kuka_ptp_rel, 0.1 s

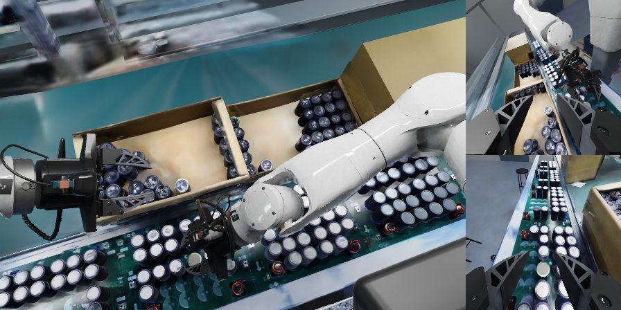R joints -17 -70 -22 -112 71 25 -9, 226 189 147, -1 73 -68, 100 1 -1, 46. L joints 135 0 -133 -106 -47 -19 -72, 335 215 352, 4 -81 -59, -88 25 -40, 52. Camera 98 129 834, 44 -14 -89, -31 -95 0

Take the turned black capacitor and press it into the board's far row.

R: PTP_REL {A1 1.93, A2 3.88, A3 0.01, A4 -3.49, A5 0.17, A6 0.47, A7 0.98}
R: GRIP(46.2)
L: GRIP(52.3)
